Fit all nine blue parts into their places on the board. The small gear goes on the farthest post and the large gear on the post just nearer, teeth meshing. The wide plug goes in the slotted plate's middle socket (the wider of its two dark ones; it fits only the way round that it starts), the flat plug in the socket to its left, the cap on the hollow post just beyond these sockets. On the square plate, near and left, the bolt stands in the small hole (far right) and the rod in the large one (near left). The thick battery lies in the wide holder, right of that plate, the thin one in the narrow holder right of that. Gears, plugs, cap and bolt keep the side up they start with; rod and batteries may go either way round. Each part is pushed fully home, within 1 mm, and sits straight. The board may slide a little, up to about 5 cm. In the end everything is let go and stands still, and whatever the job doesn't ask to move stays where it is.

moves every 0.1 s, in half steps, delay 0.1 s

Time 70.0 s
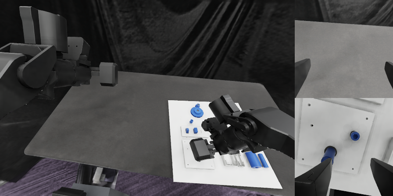C550 R560620290499600508599500514044 L459567338511562578599498488086

R598508513497512497500
R604508505494512498500
R606508497494512498500
R603508486494512500500
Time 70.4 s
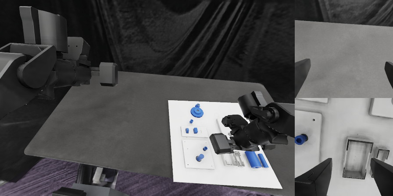C550 R580621292501600504600499506044 L459567338511562578599498488086

R597508478496512501500
R583508474496512501500
R569508475498508501500
R551504478498506501500
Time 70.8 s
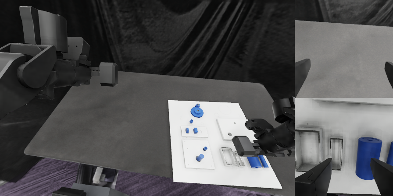C550 R598623288500600501600500498044 L459567338511562578599498488086

R531502485
R512502495
hold
hold
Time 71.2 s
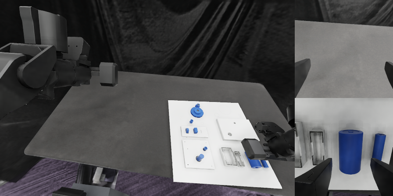C550 R603623286500600500600500496044 L459567338511562578599498488086

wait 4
R501510498
R502520499
R501526498
R500524500
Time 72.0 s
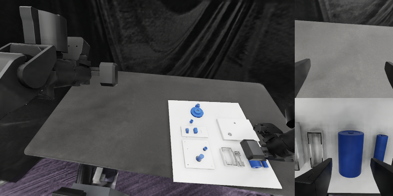C550 R603626285500600500600500495044 L459567338511562578599498488086

R500522500
R500520500
R500518500
R501510502500500500460
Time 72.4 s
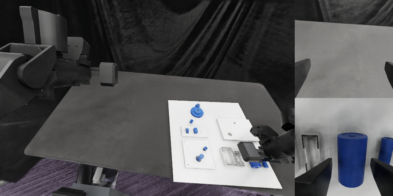C550 R603630285500600500600500496044 L459567338511562578599498488086

R500504500500500500460
R500500500500500500470
R500500500500500500472
R500500500500500500472
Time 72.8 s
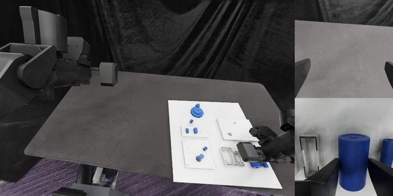C550 R603631285500600500600500496028 L459567338511562578599498488086

R500500500500500500472
R500486500
R500472500
R493464502
R485464500
R487478501
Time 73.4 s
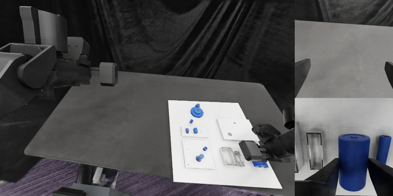C550 R602626285499600500600501496028 L459567338511562578599498488086

R496492499
hold
hold
R487500503
R454498511
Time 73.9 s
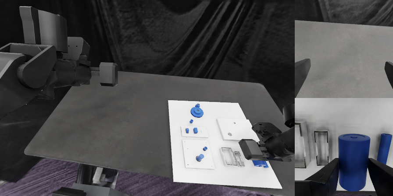C550 R601624285500600500600500496028 L459567338511562578599498488086

R416498511499504502490
R401496505
R410496497
R437500494502502501490
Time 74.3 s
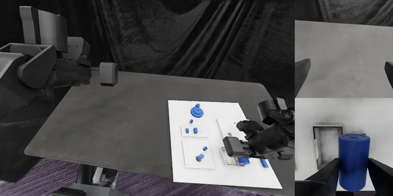C550 R586623287500600500600500494028 L459567338511562578599498488086

R472500497
R494500498
hold
hold
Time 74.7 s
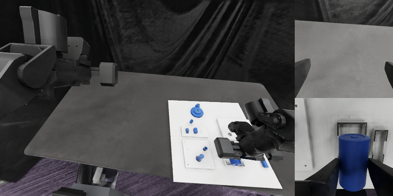C550 R580623286500600501600500493028 L459567338511562578599498488086

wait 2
R501504504
R500508508
R501510511
R499510510
R500508506
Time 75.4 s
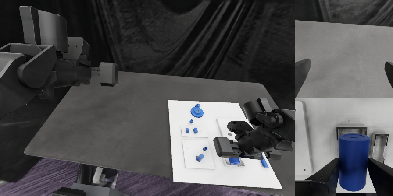C550 R580625288500600501600500493028 L459567338511562578599498488086

R501508502
R502510501
R500506500
R500506500
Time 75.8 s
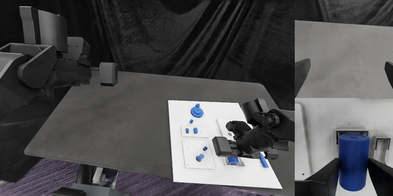C550 R580626288500600501600500494028 L459567338511562578599498488086

R499508502
R499510502
R499510502
R502510501
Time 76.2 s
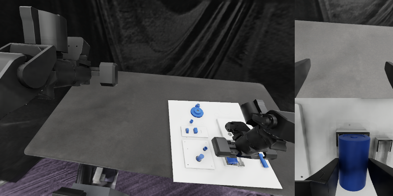C550 R580628289500600501600500494028 L459567338511562578599498488086

R502508501
R499508502
R500508500
R500510500
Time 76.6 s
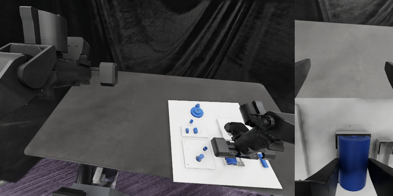C550 R580629289500600501600500494028 L459567338511562578599498488086

R499510498
R501508498
hold
hold
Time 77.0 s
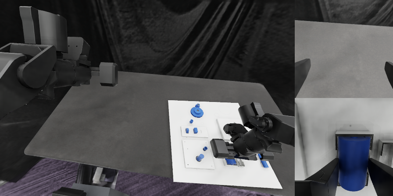C550 R580631288500600501600500494028 L459567338511562578599498488086

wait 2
R500500500500500500514
R500500500500500500513
R500500500500500500513
hold
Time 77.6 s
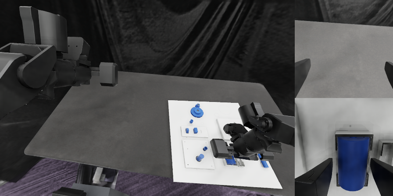C550 R580631288500600501600500494041 L459567338511562578599498488086

R500476500
R501452498
R504454501502500501484
R508472500500500500484
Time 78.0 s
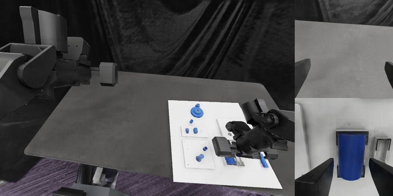C550 R581626288500600501600500493035 L459567338511562578599498488086

R506488500500500500495
R502496501500500500507
R500500500
hold
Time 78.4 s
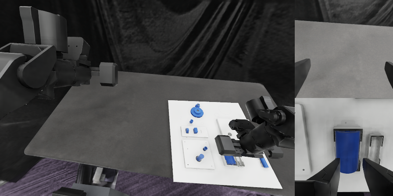C550 R581623288500600501600500493025 L459567338511562578599498488086

hold
R508500502
R531502506
R564504509
R588506505
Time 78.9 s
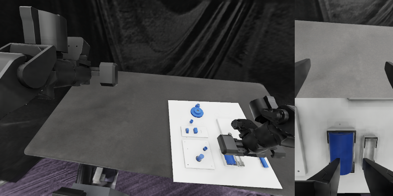C550 R586624289499600500600501493025 L459567338511562578599498488086

R604508496501500498500
R609510485
R603510479
R585508477
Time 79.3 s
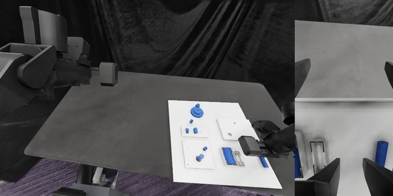C550 R605626288499600501600501493025 L459567338511562578599498488086

R552506483
R521502491
R504500499
hold
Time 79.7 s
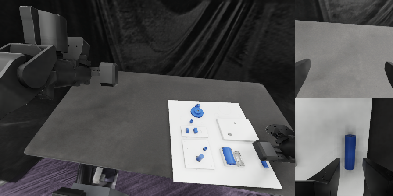C550 R614627285499600501600501493025 L459567338511562578599498488086

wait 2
R500510500499502498500
R500518500
R498522499
R501518498
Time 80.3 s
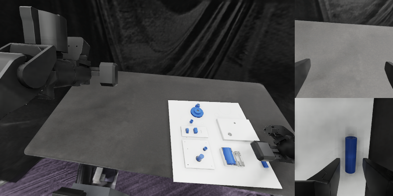C550 R614629285500600500600500492025 L459567338511562578599498488086

R501516498
R500516500
R500516500
R502512501
